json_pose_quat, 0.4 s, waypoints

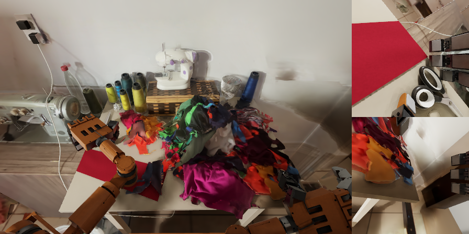R 350 -429 101, 77 1 -64, 31 87 38, 114, tips -129 -30 147, -227 -163 111, -203 -195 108, -175 -220 96. L 580 361 19, -9 -5 -99, -10 99 -4, 62, tips -129 52 136, -176 144 119, -128 151 125, -101 174 117. Base. Camera 83 0 679, 71 0 -70, 0 -100 -1
{"right": {"position": [0.350, -0.429, 0.101], "rotation": [0.412, 0.228, 0.875, 0.111], "gripper": 0.114, "thumb": [-0.129, -0.030, 0.147], "index": [-0.227, -0.163, 0.111], "middle": [-0.203, -0.195, 0.108], "ring": [-0.175, -0.220, 0.096]}, "left": {"position": [0.580, 0.361, 0.019], "rotation": [0.048, 0.050, -0.997, 0.025], "gripper": 0.062, "thumb": [-0.129, 0.052, 0.136], "index": [-0.176, 0.144, 0.119], "middle": [-0.128, 0.151, 0.125], "ring": [-0.101, 0.174, 0.117]}, "base": [0.000, 0.000, 0.000]}

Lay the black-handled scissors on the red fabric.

{"right": {"position": [0.350, -0.430, 0.101], "rotation": [0.412, 0.228, 0.876, 0.111], "index": [-0.226, -0.162, 0.111], "middle": [-0.203, -0.194, 0.109]}, "left": {"position": [0.533, 0.359, 0.056], "rotation": [0.049, 0.052, -0.997, 0.025], "gripper": 0.061, "thumb": [-0.129, 0.051, 0.136]}}
